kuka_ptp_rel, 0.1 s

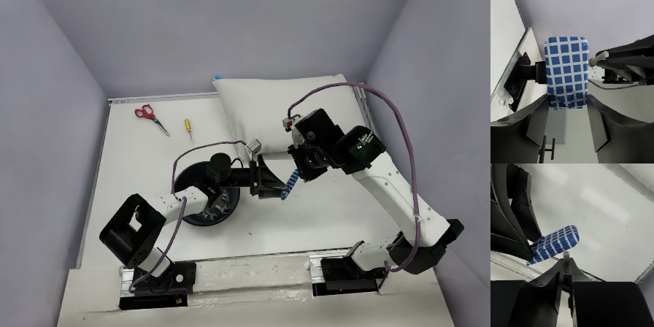R joints 39 83 102 -81 3 7, 222 -122 282, 38 26 -89, 53 -85 -2, 8. L joints -42 91 44 44 49 -86, 199 -68 226, 0 -100 -3, -2 -3 100, 51. Camera -111 41 969, 47 -1 -88, -3 -100 -1

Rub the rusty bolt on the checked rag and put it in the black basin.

R: PTP_REL {A1 -0.07, A2 0.03, A3 0.13, A4 -0.11, A5 -0.11, A6 0.09}
R: GRIP(0.5)
L: PTP_REL {A1 0.01, A2 0.24, A3 -0.33, A4 0.13, A5 0.30, A6 -0.01}
L: GRIP(11.6)
